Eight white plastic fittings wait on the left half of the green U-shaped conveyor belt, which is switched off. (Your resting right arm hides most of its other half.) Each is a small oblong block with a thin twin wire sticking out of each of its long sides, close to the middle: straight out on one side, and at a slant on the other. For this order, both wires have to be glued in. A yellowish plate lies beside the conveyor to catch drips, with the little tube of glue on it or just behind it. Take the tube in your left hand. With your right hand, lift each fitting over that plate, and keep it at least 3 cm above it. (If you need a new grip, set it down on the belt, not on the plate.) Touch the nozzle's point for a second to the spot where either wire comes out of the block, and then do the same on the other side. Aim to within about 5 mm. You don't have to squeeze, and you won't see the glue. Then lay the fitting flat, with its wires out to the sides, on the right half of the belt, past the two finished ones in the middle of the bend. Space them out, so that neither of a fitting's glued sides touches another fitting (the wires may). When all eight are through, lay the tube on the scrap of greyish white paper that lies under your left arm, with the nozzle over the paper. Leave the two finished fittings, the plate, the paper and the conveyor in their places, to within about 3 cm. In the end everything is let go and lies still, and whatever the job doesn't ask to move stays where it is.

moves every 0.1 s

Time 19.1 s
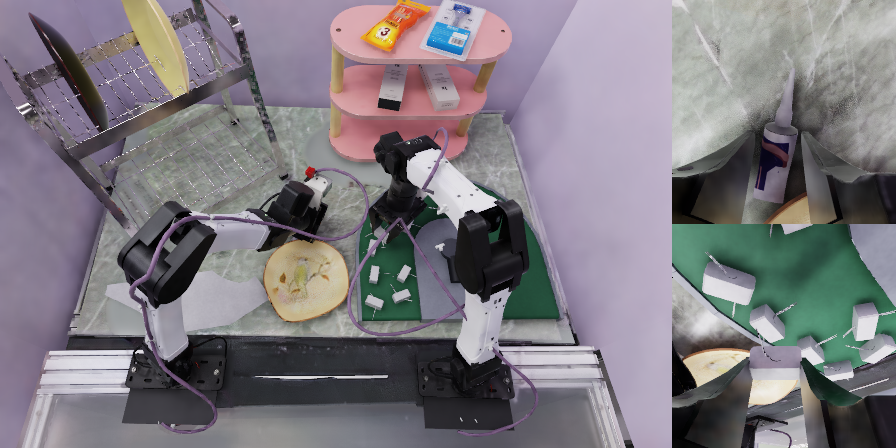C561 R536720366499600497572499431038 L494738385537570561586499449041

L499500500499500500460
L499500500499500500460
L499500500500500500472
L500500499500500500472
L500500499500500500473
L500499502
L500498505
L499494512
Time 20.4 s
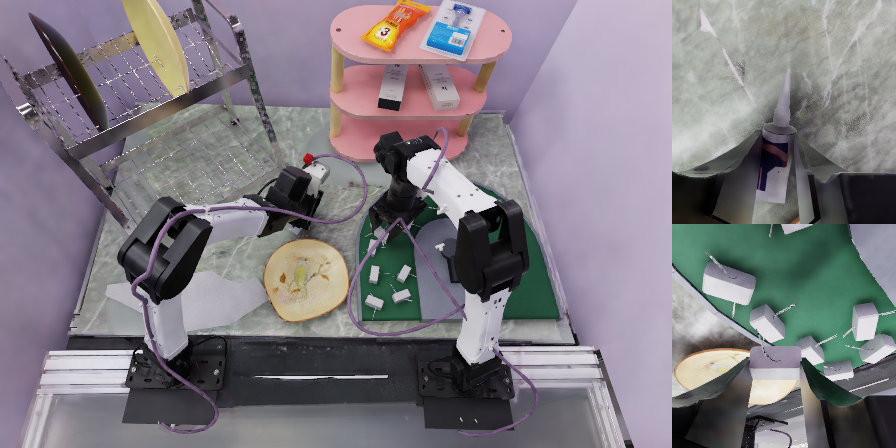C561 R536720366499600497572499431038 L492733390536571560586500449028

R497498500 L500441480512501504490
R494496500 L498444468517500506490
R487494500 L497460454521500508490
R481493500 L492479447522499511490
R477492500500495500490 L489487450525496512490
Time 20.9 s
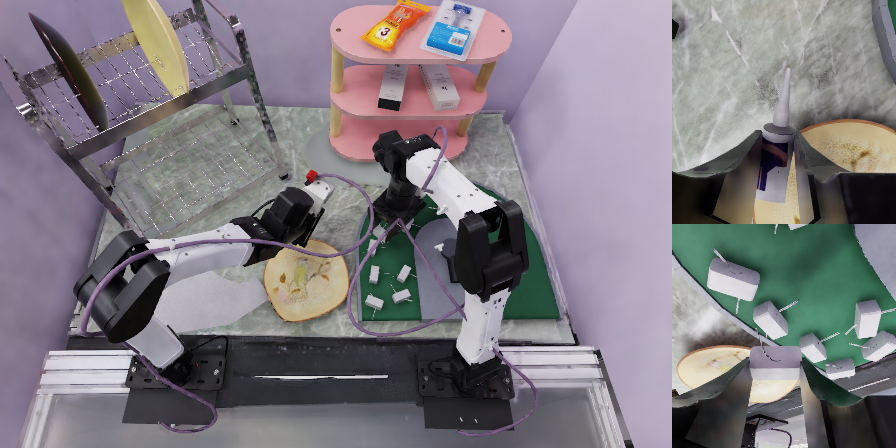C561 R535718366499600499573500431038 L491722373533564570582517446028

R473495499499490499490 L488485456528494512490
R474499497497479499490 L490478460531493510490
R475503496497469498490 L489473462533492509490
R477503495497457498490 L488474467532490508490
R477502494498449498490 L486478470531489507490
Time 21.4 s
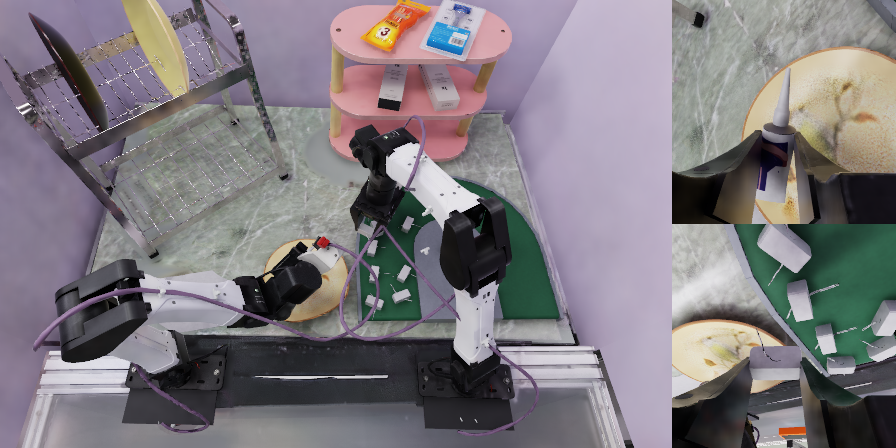C561 R526716367498600500590501456038 L489722351527546585574547452027

R478500495499440499490 L486484479529488506490
R479501494499435499490 L486491485527487506490
R480502494499430498490 L488494493522488505490
R480502494499426498490 L490493497519489503490
R480503494500424498490 L492487500514491498490
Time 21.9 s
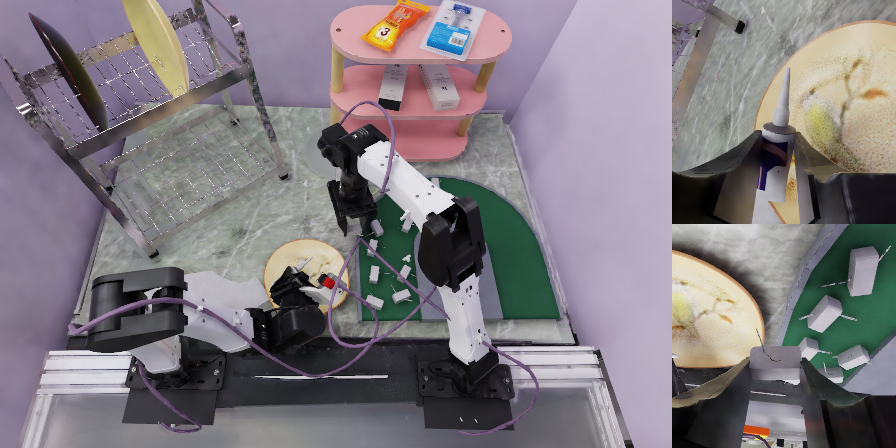C561 R518715366498600501595502531038 L487725345518526595569565469027

R480503494500423498490 L495485501511493496490
R480503494501424498490 L496485501507494496490
R479503495501425498490 L497488500505495497490
R478503495501428498490 L497492499504496499490
R477503495501431498490 L497493499503497499490
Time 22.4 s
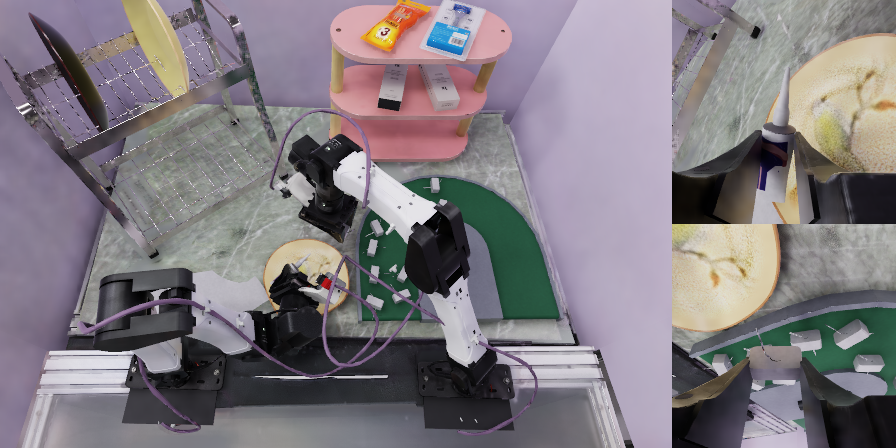C561 R513714364498600502536499593038 L486722346516520597572565475027

R476504494502438498490 L498494499503497499490
R476505493502444498490 L498496499
R476505491502454499490 L499498499
R477505488502462499490
R478504486501475500490
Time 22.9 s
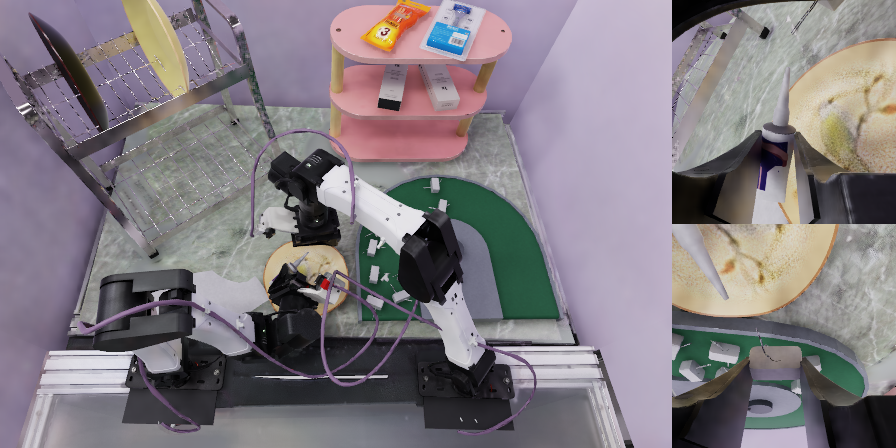C561 R506715362499600503478497598038 L485721346513517598573565479027

R478501485501485502490
R480499487501492503490
R483499490501496503490
R488499493501498503490
R491499494
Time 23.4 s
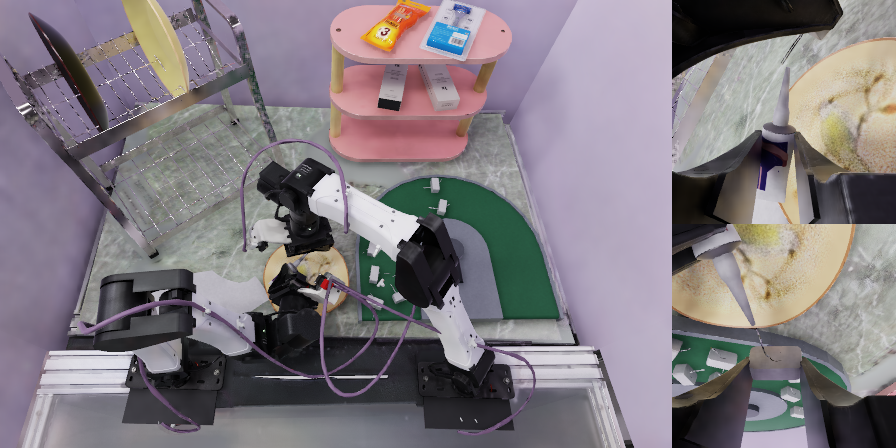C561 R502715359498600504469496595038 L485721346513517598573565479027

R492499495
R493498495
R492497495
R493497495
R494497495
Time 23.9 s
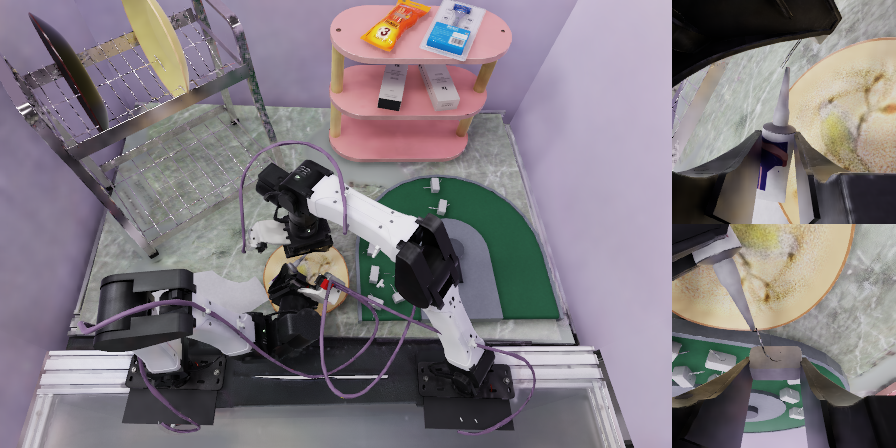C561 R501716359498600504469495595038 L485721346513517598573565479027

R495497496
R497498498
R499498499
hold
hold
hold
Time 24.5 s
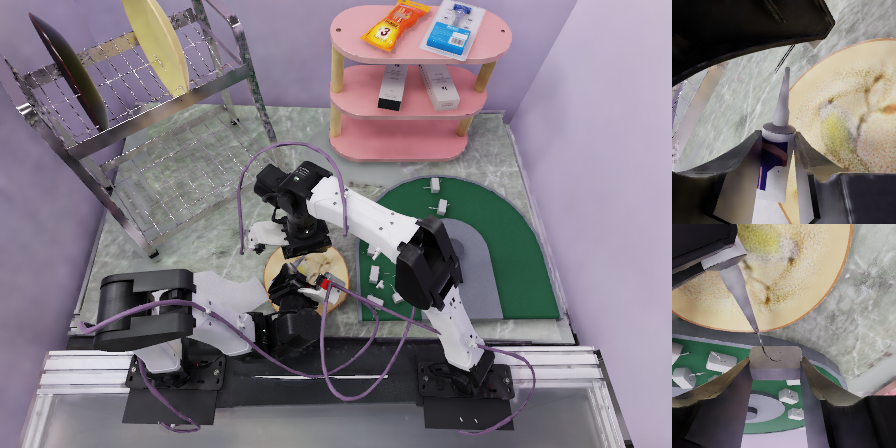C561 R500715359497600505468494595038 L485721346513517598573565479027

hold
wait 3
R498501500
R496501499501499501490
R493502498
R490502496501497502490
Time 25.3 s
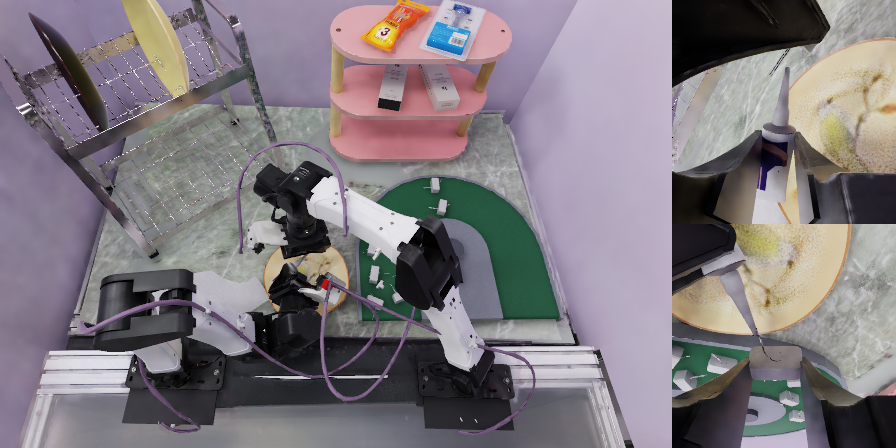C561 R499715358496600505469494595038 L485721346514517598573565478027

R489503493501497501490
R489503491501496501490
R491503491500497501490
R493503492500497500490
R495501494
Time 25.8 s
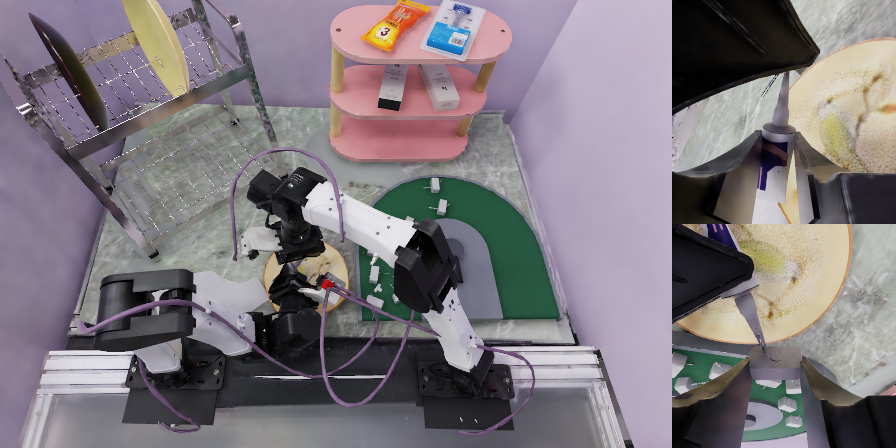C561 R496716356494600505466493594038 L485721346514517598573565478027

R496501495
R497501496
R497501496
R497501497
R497501497
R497501497
R497501497
R497501497
R498501497
R498501498
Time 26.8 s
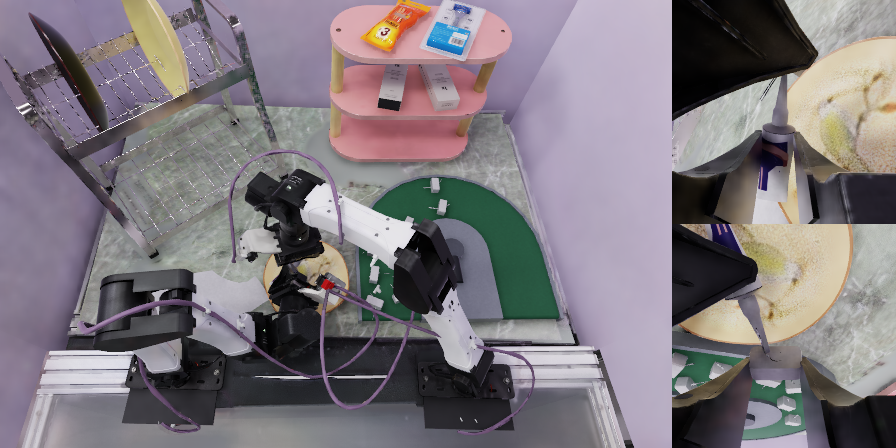C561 R496716355495600506465492593038 L485721346513518598572566478027

R498501498
R498501498
R499501498
R499501499
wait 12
R504501506500503501490
R508501512500506501490
R515501518499519502490
R521500524499532503490
R525500526499553504490
R530500527498570503490
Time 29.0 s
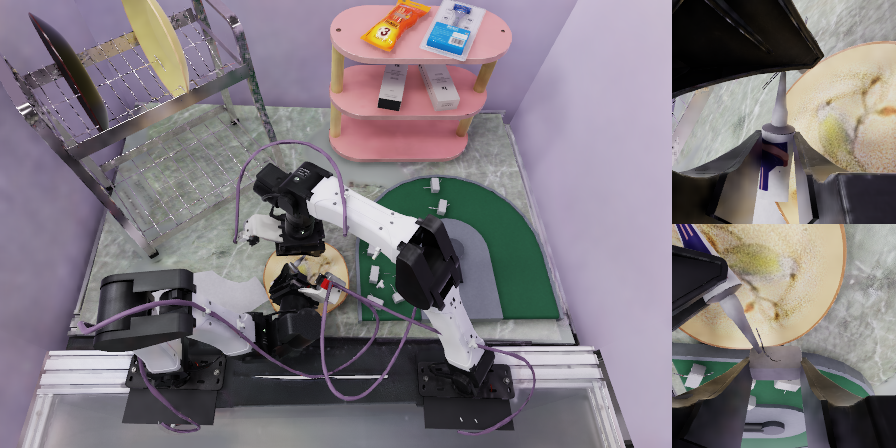C561 R498716357491600503493496600038 L486721346514517598574564478027

R527499523497581503490
R522499520497586504490
R514499518496587504490
R509498518496587505490
R504498519496587505490
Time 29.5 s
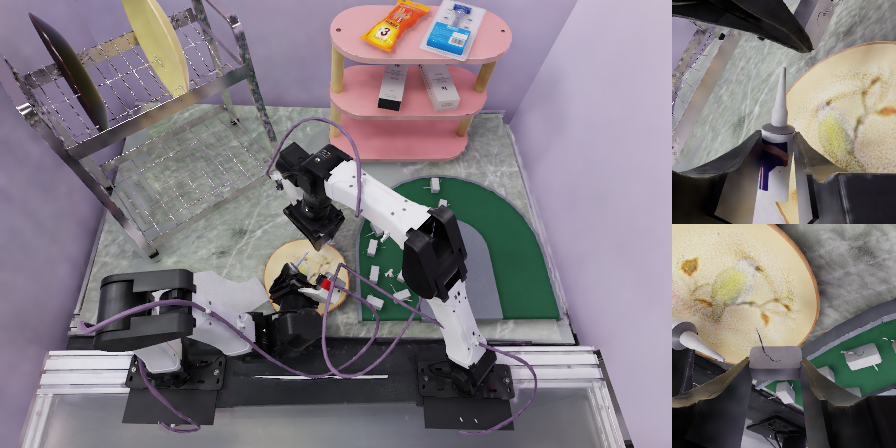C561 R501716360488599505578506562038 L486721346514517598574564478027

R501498522496587505490
R499498520496580503490
R499498519496573502490
R499498513497556500490
R500499508498542498490
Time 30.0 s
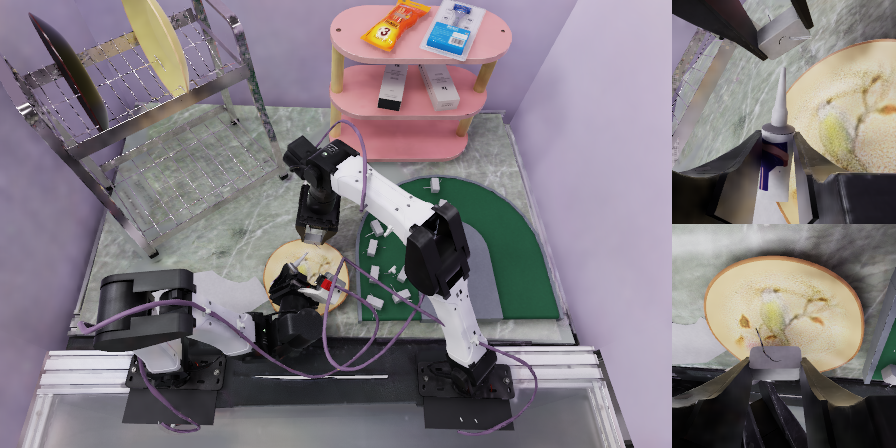C561 R496715361487599506598514484038 L486721346514517598573565478027

R502500504500526496490
R503501500501514495490
R507501501502508494490
R509501503503504494490
R513501506503504493490
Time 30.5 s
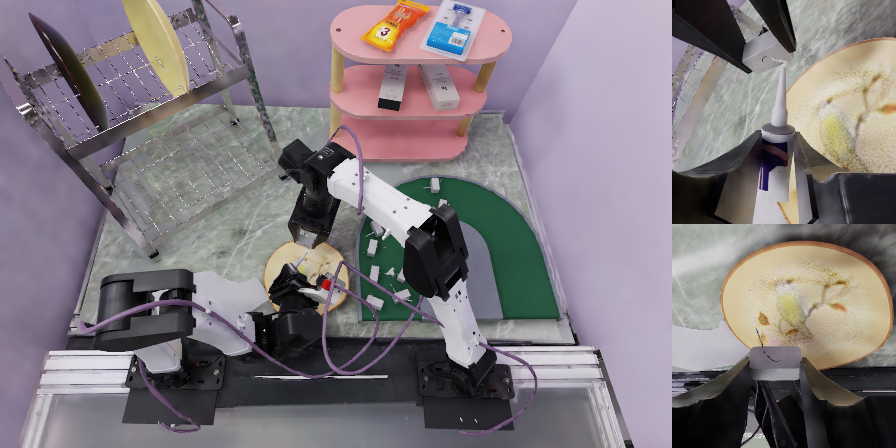C561 R492715359486599505594515470038 L486721346514517598573565478026

R515502509503504493490
R516502509503503493490
R515501509504503493490
R515501509504502494490
R512501509504502494490
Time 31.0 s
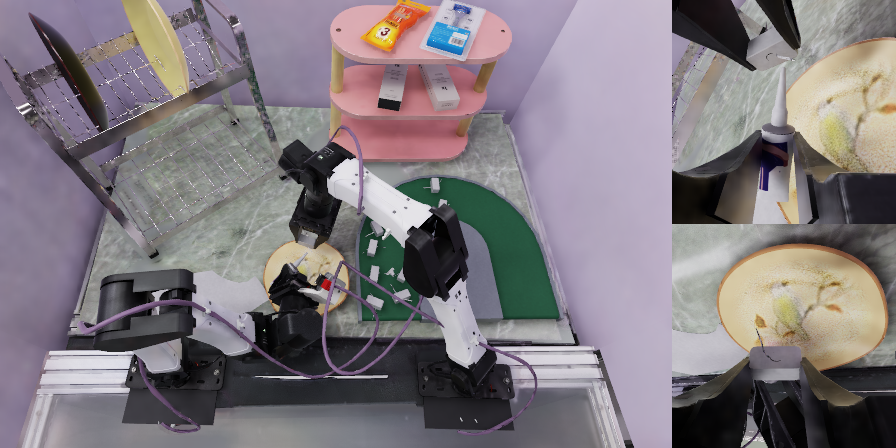C561 R493715359489599506594513469038 L486721346514517598573565478026

R509500507503501496490
R506500505502501497490
R503499504
R501499504
R499498503
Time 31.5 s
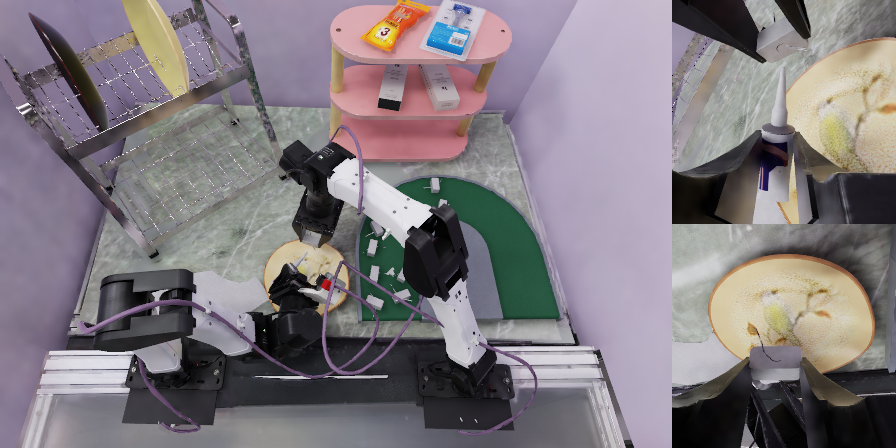C561 R495716360493599508594509468038 L486721346514517598573565478026

R499498503
R498499502
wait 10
R500501496
R500501494499499499490
R499501490498498498490
R498501487498497498490
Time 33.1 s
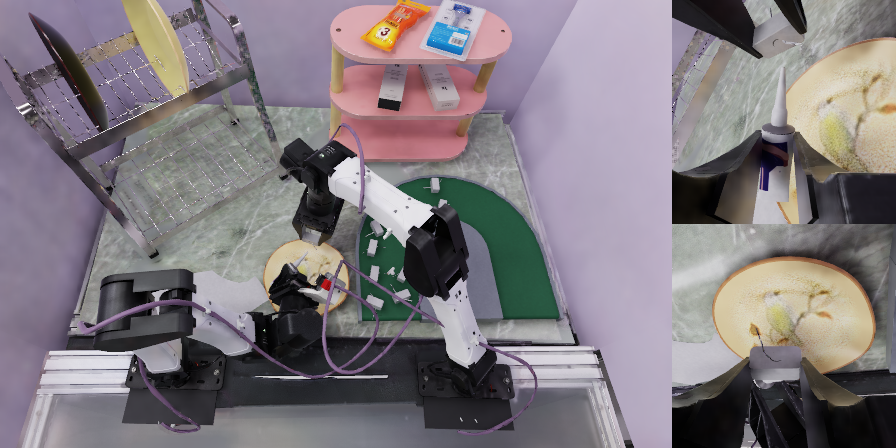C561 R495715361492599508594510468038 L486721346514517598573565478026

R497501486498497498490
R495501485498496498490
R493501484499496498490
R492501484499496499490
R493500487499497499490
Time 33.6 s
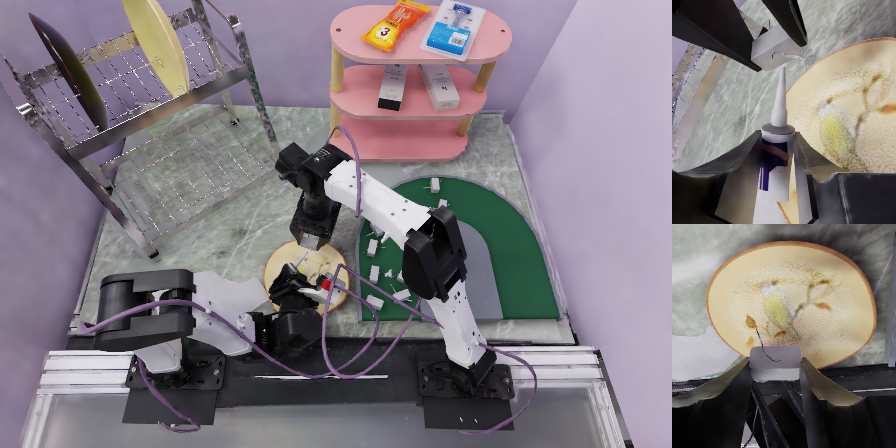C561 R494715357493600507595509471038 L486721346514517598573565478026

R495501490
R497500492
R497501493
R497501494
R497501494
R497501494
R497501494
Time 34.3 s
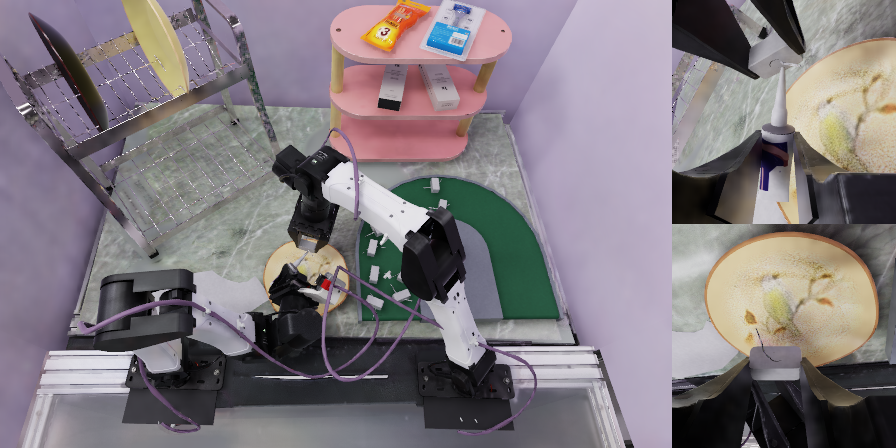C561 R493715356494600507596508472038 L486721346514517598573565478026

R499501496
R500501498
R500501498
R500501498
R500501498
R500501498
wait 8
R504501504
R508501509
R518501521
R528501533
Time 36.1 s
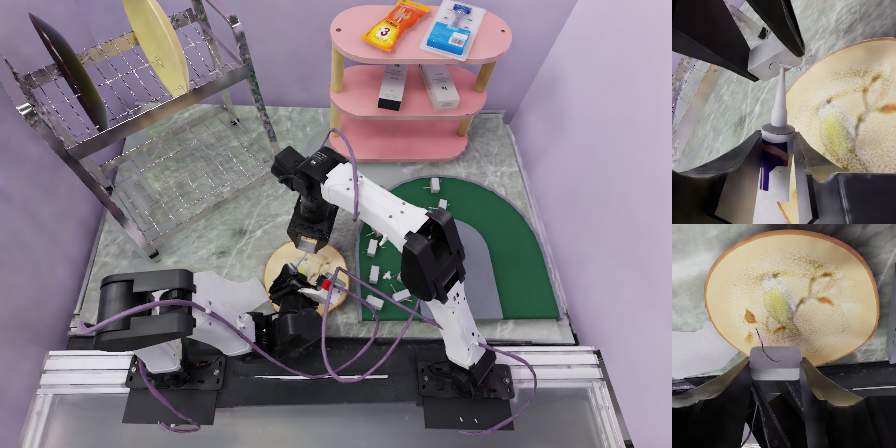C561 R494715356494600506596508472038 L486721346514517598573565478026

R548501542500497500490
R564500549502495500490
R580500545502489499490
R589498537503484499490
R592491530505478501490
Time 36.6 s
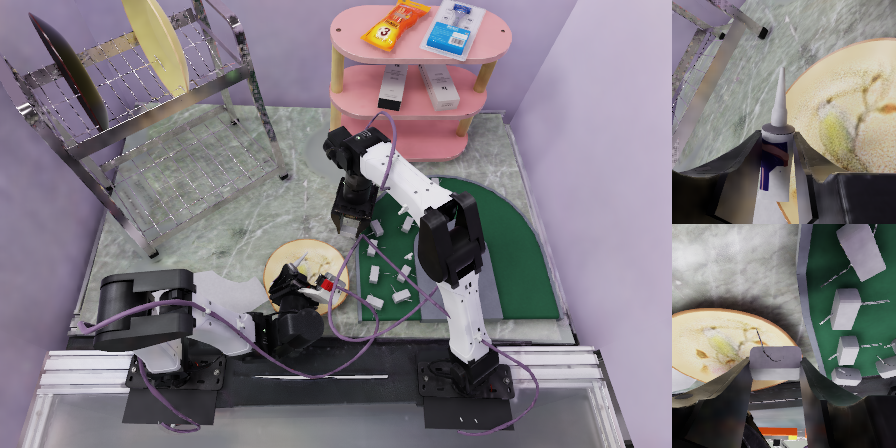C561 R520720369498600498597501475038 L486721346514517598573565478026

R593485527508475502490
R594485518508471502490
R595489509508469501490
R596493499507467500490
R596494495507465499490
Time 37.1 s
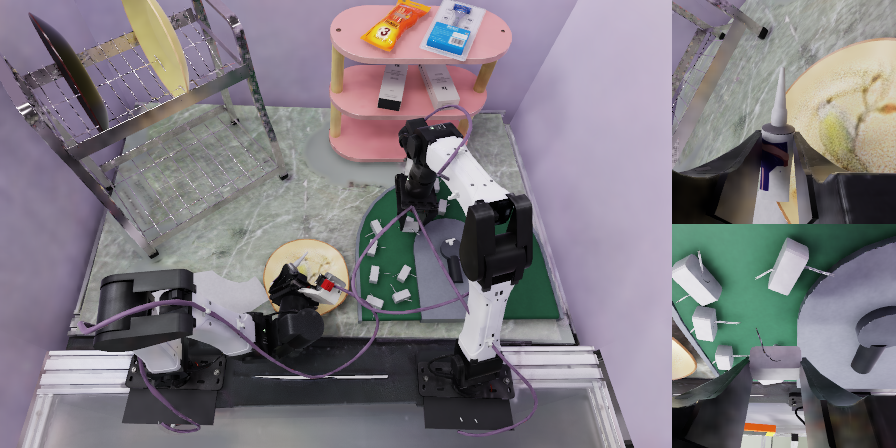C561 R556718370497600497600503500038 L486721346514517598573565478026

R594494487507465499490
R592494480507464499490
R588495468506465499490
R586496462506466498490
R576497456506468498490
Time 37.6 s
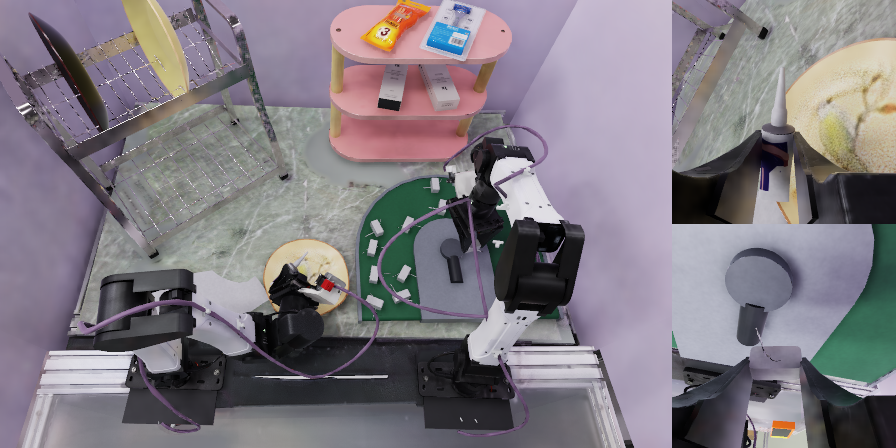C561 R589718356497600495595505532038 L486721346514517598573565478026

R569498453506469498490
R557500453506472497490
R550502455506475497490
R539514466505480497490
R532524475504484497490
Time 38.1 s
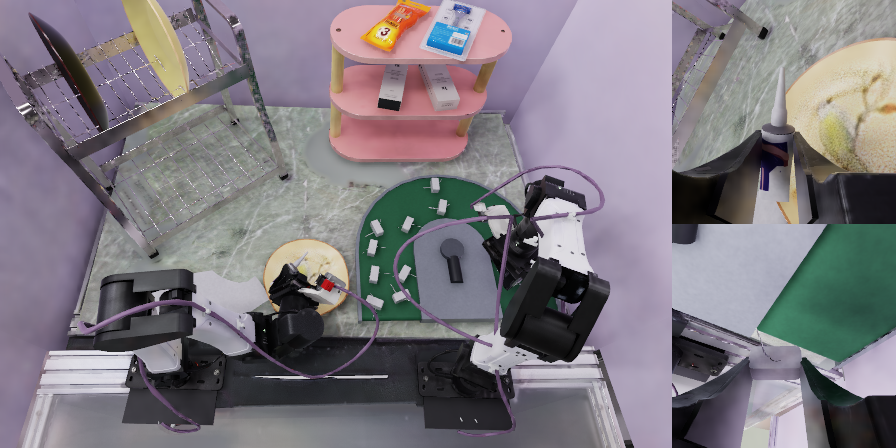C561 R607720336496600496585506552038 L486721346514517598573565478026

R522530489504488497490
R517531498504492496490
R515522506506494496490
R514517507505496496490
R513511507504498496490
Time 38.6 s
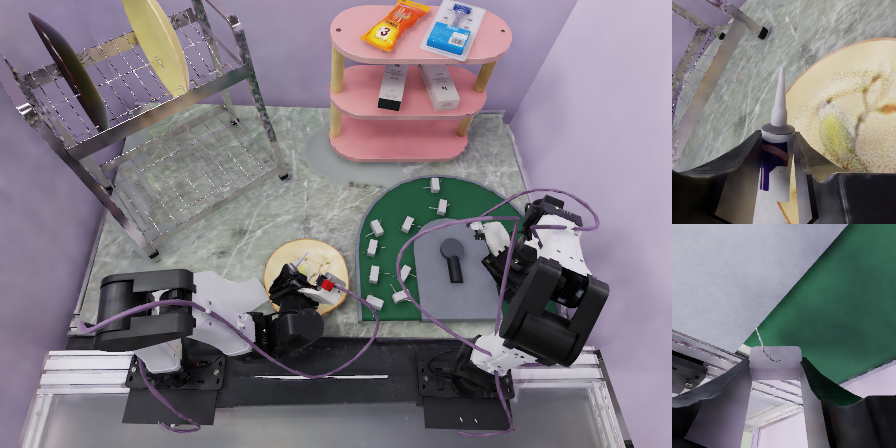C561 R609728334496600498581504559038 L486721346514517598573565478026

R511508504503499497490
R510506501502499497490
R509504500
R509504499
R509503499
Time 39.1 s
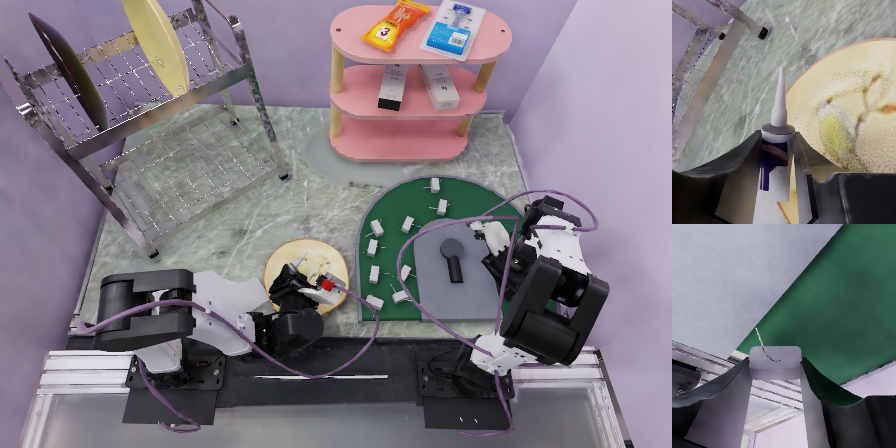C561 R610730334497600500580502559038 L486721346514517598573565478026

R508503499
R505502499
R503501500
hold
hold
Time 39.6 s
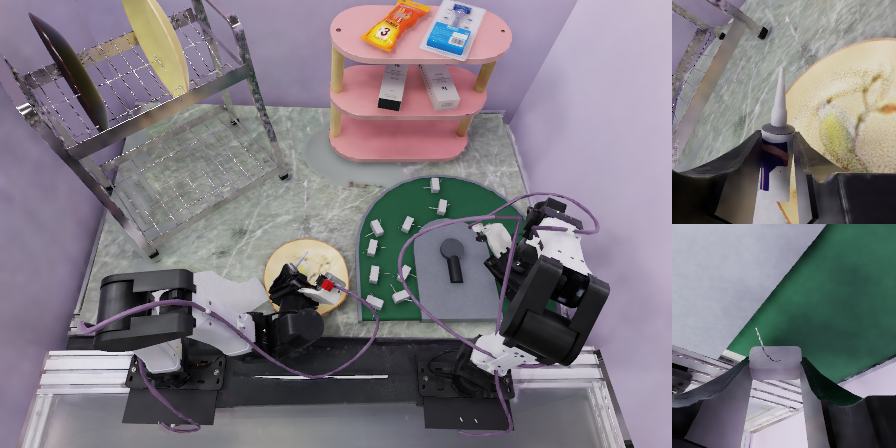C561 R612730334499600500580501560038 L486721346514517598573565478026

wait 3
R500502499
R501505499
R502508500
R501509500
R501508501
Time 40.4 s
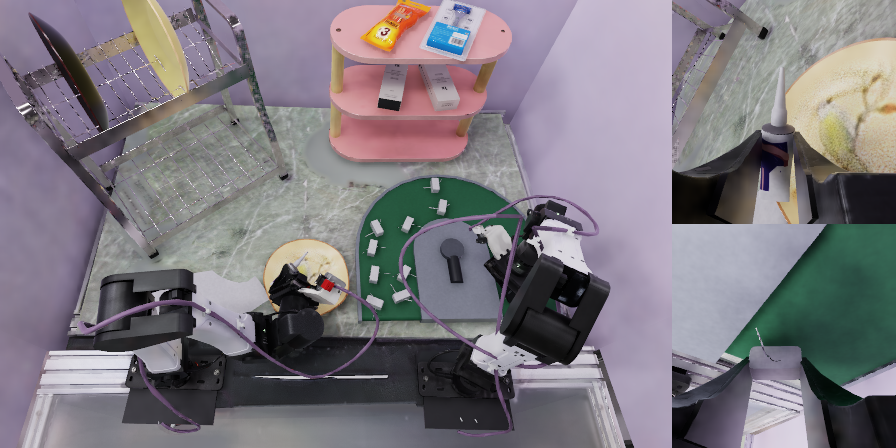C561 R612732334499600500580501560038 L486721346514517598573565478026

R500507501
R501504501
R500503501
R500502501500500501514
R500502500500500501511
